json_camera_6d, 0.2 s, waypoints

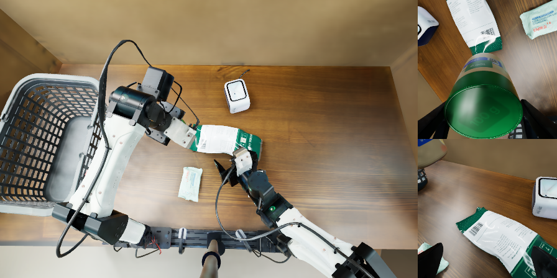R 70 60 781, -48 -63 61, 86 -47 19, 98. L -108 -38 687, 19 13 97, -51 86 -2, 67. Camera 898, -1 -35 -94
{"right": {"position": [0.070, 0.060, 0.781], "rotation": [-0.163, -0.615, -0.772, 0.862, -0.469, 0.192], "gripper": 0.098}, "left": {"position": [-0.108, -0.038, 0.687], "rotation": [0.842, 0.489, -0.228, -0.506, 0.862, -0.019], "gripper": 0.067}}

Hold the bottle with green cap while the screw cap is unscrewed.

{"right": {"position": [0.052, 0.063, 0.786], "rotation": [-0.216, -0.522, -0.825, 0.787, -0.594, 0.170], "gripper": 0.099}, "left": {"position": [-0.072, -0.026, 0.713], "rotation": [0.747, 0.578, -0.328, -0.622, 0.782, -0.039], "gripper": 0.027}}
